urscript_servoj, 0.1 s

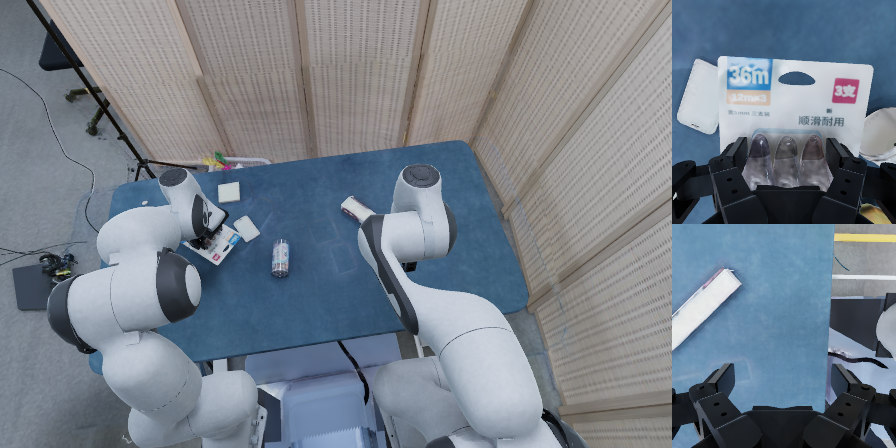R joints 1 -41 1 -154 0 112 44, 324 -241 296, -3 -2 -100, -100 -5 3, 85. L joints 10 11 -3 -133 1 144 85, 517 312 110, 0 0 -100, -83 56 0, 66. Camera -83 -47 1224, 48 -3 -88, -9 -100 -1
servoj([0.0199, -0.7086, 0.0135, -2.6808, -0.0064, 1.9466, 0.7721]) # right
rq_move(0) # right
servoj([0.1732, 0.1926, -0.0530, -2.3220, 0.0179, 2.5141, 1.4811]) # left
rq_move(56) # left

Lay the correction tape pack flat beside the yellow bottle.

servoj([0.1893, 0.2923, -0.0414, -2.3080, 0.0223, 2.5958, 1.5128]) # left
rq_move(175) # left
